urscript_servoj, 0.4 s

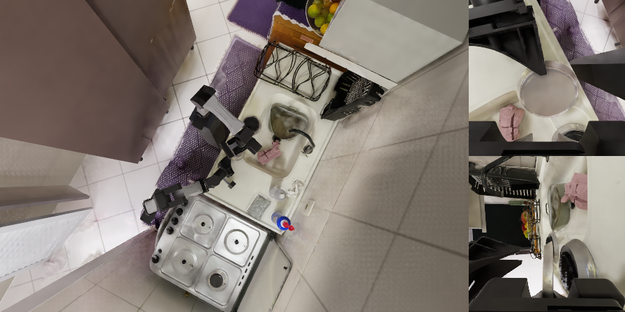R joints 49 124 53 58 -23 85, 252 148 146, 29 94 -20, -5 -20 -98, 13. L joints -14 97 82 -78 12 105, 296 241 198, -9 -19 -98, -88 48 -1, 37. Camera 345 42 1466, -5 9 -99, 89 46 0
servoj([0.8588, 2.1574, 0.9282, 1.0067, -0.4026, 1.4776]) # right
rq_move(209) # right
servoj([-0.2482, 1.6890, 1.4301, -1.3557, 0.2061, 1.8275]) # left
rq_move(126) # left

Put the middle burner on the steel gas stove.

servoj([0.8208, 2.1366, 0.9084, 0.9933, -0.4065, 1.4701]) # right
rq_move(255) # right
rq_move(125) # left
